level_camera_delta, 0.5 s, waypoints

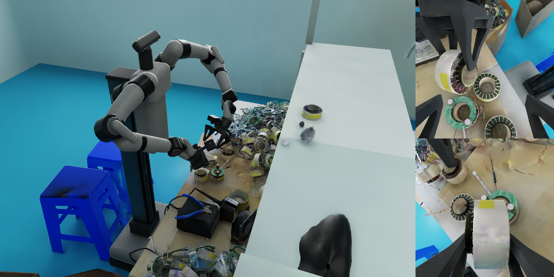R -10 957 1218, 51 68 53, 39 36 -85, 38. L 16 911 1294, -56 64 -53, -69 0 72, 84. Camera 1097, 0 57 83, 100 0 0

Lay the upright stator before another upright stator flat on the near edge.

R496506500526530520487 L502516476501500498501
